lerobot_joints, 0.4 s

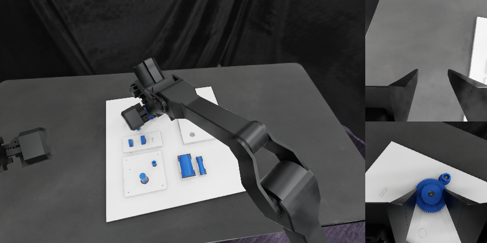R joints 29 143 120 -31 0 0, 544 49 32, 52 28 -81, 48 -88 0, 43. L joints 12 93 75 -47 0 0, 378 330 137, 42 9 -90, 21 -98 0, 50. Camera 171 22 537, 51 -12 -85, -18 -98 4
{"right_j1.pos": 29.0, "right_j2.pos": 143.0, "right_j3.pos": 120.5, "right_j4.pos": -31.4, "right_j5.pos": 0.4, "right_j6.pos": 0.2, "right_grip.pos": 51, "left_j1.pos": 12.1, "left_j2.pos": 93.0, "left_j3.pos": 75.3, "left_j4.pos": -47.1, "left_j5.pos": 0.0, "left_j6.pos": 0.1, "left_grip.pos": 58}

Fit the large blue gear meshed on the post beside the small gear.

{"right_j1.pos": 28.7, "right_j2.pos": 142.2, "right_j3.pos": 121.6, "right_j4.pos": -33.2, "right_j5.pos": 0.5, "right_j6.pos": 0.2, "right_grip.pos": 52, "left_j1.pos": 12.1, "left_j2.pos": 93.0, "left_j3.pos": 75.3, "left_j4.pos": -47.1, "left_j5.pos": 0.0, "left_j6.pos": 0.1, "left_grip.pos": 59}
